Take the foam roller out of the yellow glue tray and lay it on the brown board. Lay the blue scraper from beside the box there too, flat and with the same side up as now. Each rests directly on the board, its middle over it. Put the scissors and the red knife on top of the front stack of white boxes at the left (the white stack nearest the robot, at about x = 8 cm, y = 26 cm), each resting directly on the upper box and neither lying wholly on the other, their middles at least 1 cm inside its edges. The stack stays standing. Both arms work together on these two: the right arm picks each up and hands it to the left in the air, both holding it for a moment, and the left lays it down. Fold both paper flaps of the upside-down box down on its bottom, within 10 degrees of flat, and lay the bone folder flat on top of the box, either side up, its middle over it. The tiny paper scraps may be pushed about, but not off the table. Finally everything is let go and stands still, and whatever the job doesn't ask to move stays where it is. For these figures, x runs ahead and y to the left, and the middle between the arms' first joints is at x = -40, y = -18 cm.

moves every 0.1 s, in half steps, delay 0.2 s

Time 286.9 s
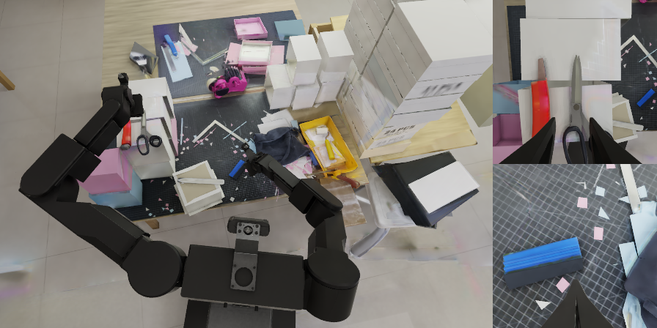C563 R502808408464584540574500567000e571742336 L401716410495594534599499516034e372671324

R502534500500498498500
R504530500
R506524499
R504516504
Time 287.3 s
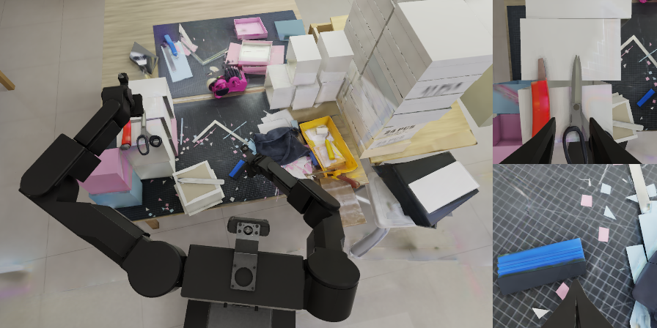C563 R501813408464584540573499568000e569742336 L401716410495594534599499516034e372671324

R501512506
R493506513
R486500521
R500500500
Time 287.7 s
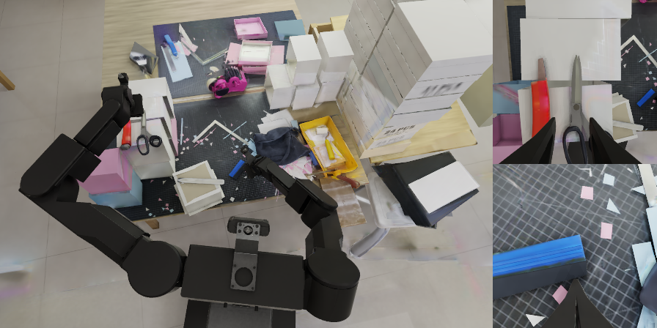C563 R501815408464584539573500568000e567742337 L401716410495594534599499516034e372671324

R500500500
R506506497
R508506495
R506500495e508502497
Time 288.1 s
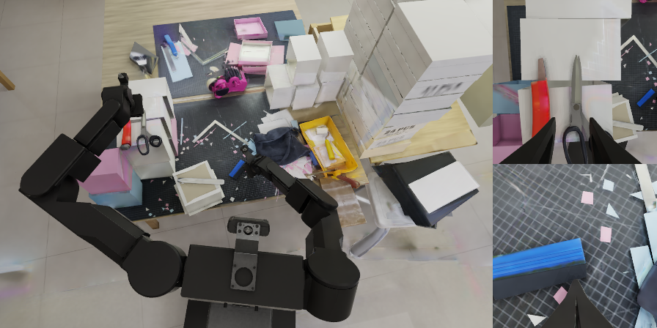C563 R501814408464584540573499568000e567742337 L401716410495594534599499516034e372671324

hold
hold
hold
R504498500
R504498500
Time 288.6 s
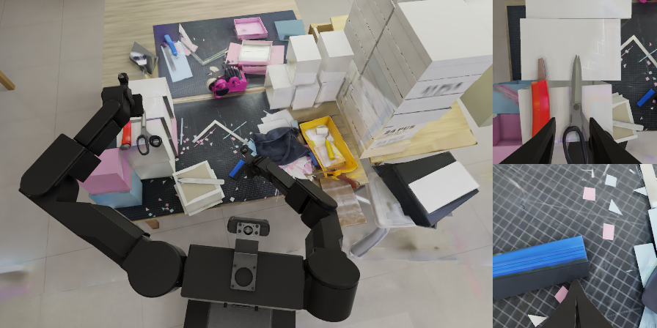C563 R501815408463584539573500568000e567742337 L401716410495594534599499516034e372671324

R506500501
hold
hold
hold
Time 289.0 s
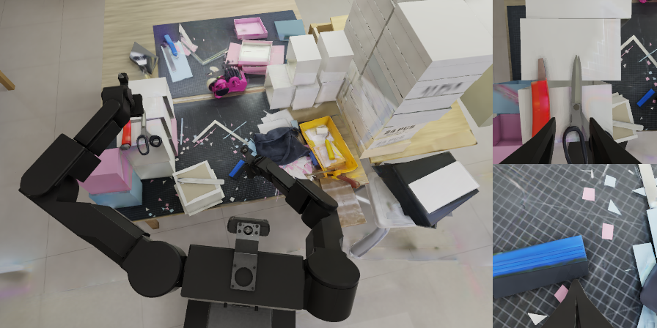C563 R501814408464584540573499568000e567742337 L401716410495594534599499516034e372671324

hold
R499500506
R495500513498502502500
R486498523
R481500530500506500500
R471500531500508500500
R466500525498508500500
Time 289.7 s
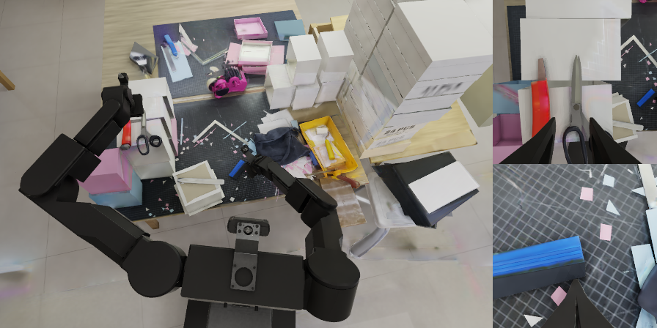C563 R501815410464584540574500568000e565741338 L401716410495594534599499516034e372671324

R470500525498508500500
R472502523500510500500
R470500519500510500500
R467500515498508500500
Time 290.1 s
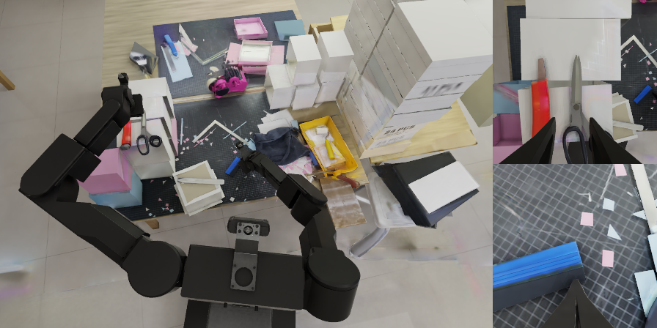C563 R495814415465584542577500564000e556740341 L401716410495594534599499516034e372671324

R469500511498506500500
R471502509498506500500
R480502506
R484500504498504500500
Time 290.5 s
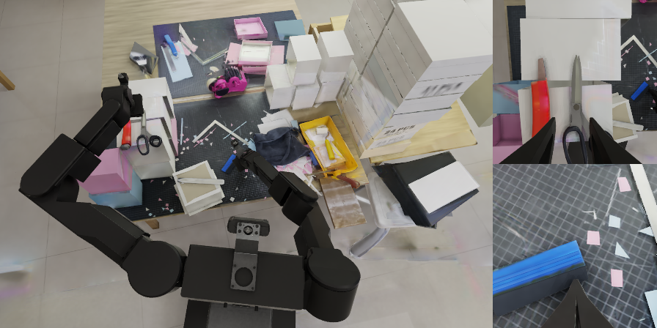C563 R489814417467584543579500562000e550738342 L401716410495594534599499516034e372671324

R496486502
R500470502
R489448495504512504514
R489440489506522503514
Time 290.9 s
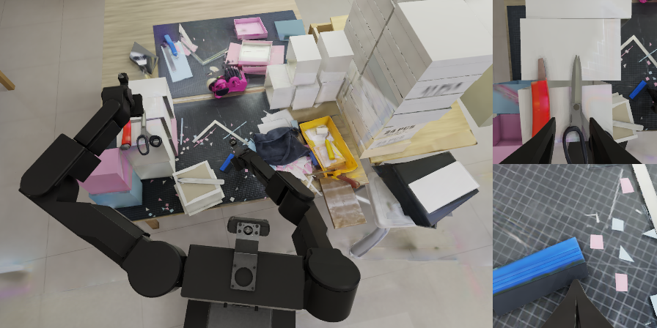C563 R489813416469585542580499560000e549739342 L401716410495594534599499516034e372671324

R467454467505524508532
R454468462507528507521
R454476462507528507531
R453478466505524508521
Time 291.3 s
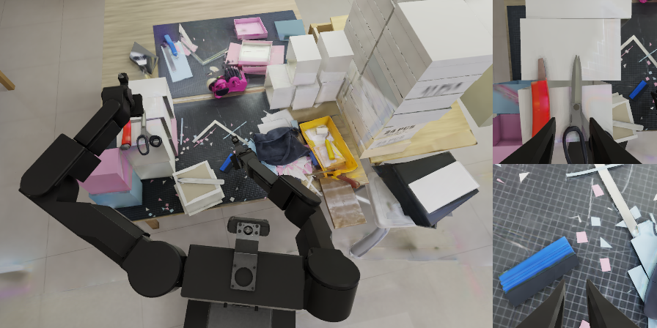C563 R491806414481584551592496540031e552743339 L401716410495594534599499516034e372671324

R455476474503516508512
R466488483503510506512
R479502492502506504511
R483510492500506502506
